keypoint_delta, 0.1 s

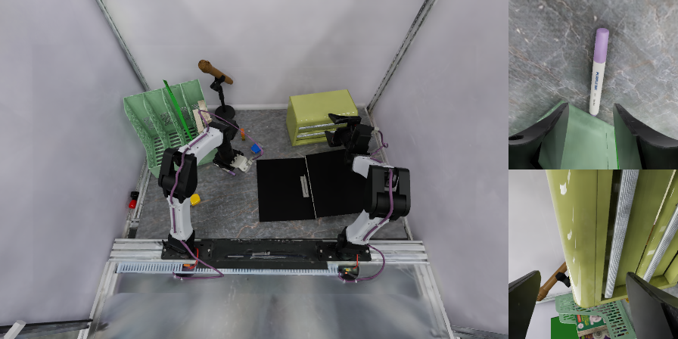R 301 774 656, -13 25 96, 0 97 -25, 84. L -162 894 540, 8 100 -3, -51 2 -86, 41. Camera 948, -3 87 49, 100 3 0

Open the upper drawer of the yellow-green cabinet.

R501500500500494502501503500 L500500498493500493499502500
